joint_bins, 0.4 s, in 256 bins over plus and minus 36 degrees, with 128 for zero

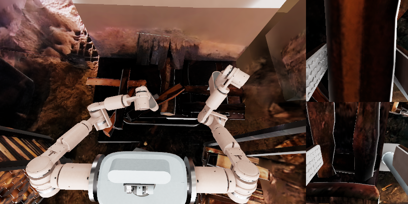R joints -45 95 111 -99 -33 135 50, 475 -404 232, 0 -8 -100, -100 -4 0, 82. L joints -140 -110 162 -79 -38 99 -27, 423 -26 185, 12 -17 -98, -83 -56 0, 68. Camera 76 -30 1238, 32 0 -95, 2 -100 1

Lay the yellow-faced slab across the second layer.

144 138 83 165 180 118 168 255 128 128 128 128 128 128 128 84
